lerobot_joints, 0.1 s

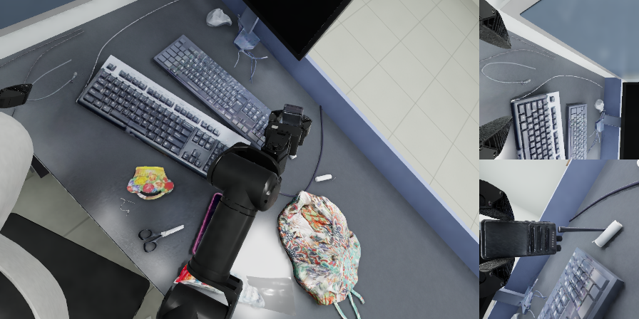R joints -22 -14 3 -101 -161 -52 -15, 673 -350 168, 90 -12 -42, -8 91 -42, 51. L joints 23 23 19 -157 62 73 32, 380 229 173, 81 -12 -58, -14 -99 0, 92. Camera 113 -159 848, 46 -15 -88, 39 -85 35
{"right_j1.pos": -22.5, "right_j2.pos": -14.1, "right_j3.pos": 3.1, "right_j4.pos": -101.1, "right_j5.pos": -161.2, "right_j6.pos": -52.2, "right_j7.pos": -14.8, "right_grip.pos": 56, "left_j1.pos": 22.6, "left_j2.pos": 23.1, "left_j3.pos": 19.5, "left_j4.pos": -157.4, "left_j5.pos": 62.3, "left_j6.pos": 73.0, "left_j7.pos": 31.8, "left_grip.pos": 100}

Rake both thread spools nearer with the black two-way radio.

{"right_j1.pos": -21.7, "right_j2.pos": -14.1, "right_j3.pos": 3.1, "right_j4.pos": -102.2, "right_j5.pos": -161.0, "right_j6.pos": -52.6, "right_j7.pos": -14.9, "right_grip.pos": 11, "left_j1.pos": 22.6, "left_j2.pos": 23.1, "left_j3.pos": 19.5, "left_j4.pos": -157.4, "left_j5.pos": 62.3, "left_j6.pos": 73.0, "left_j7.pos": 31.8, "left_grip.pos": 100}
